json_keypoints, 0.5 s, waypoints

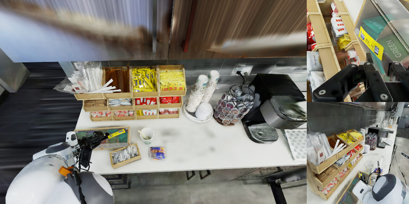R 523 279 131, 59 -65 -47, -32 35 -88, 22. Camera 160 -2 943, 61 0 -79, 1 -100 1
{"arm": {"points": [452.3, 356.7, 187.6, 530.1, 271.2, 149.2, 516.6, 285.9, 112.2]}}

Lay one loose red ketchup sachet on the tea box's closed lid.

{"arm": {"points": [449.0, 356.8, 276.1, 514.2, 275.7, 212.7, 501.6, 301.5, 181.0]}}
